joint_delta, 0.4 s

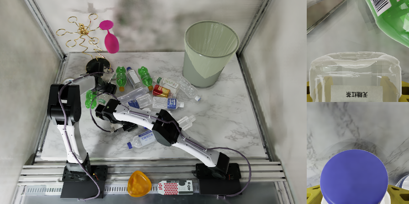R joints 67 155 143 -87 26 -47, 263 96 21, 32 -32 -89, 88 44 16, 54. L joints -4 117 76 -24 6 15, 461 241 25, 39 -15 -91, -36 -93 0, 45. Camera -164 -10 951, 50 0 -87, -1 -100 -1

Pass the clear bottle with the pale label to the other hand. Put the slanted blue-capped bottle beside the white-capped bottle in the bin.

R501502510495501501459 L500500500500500500455
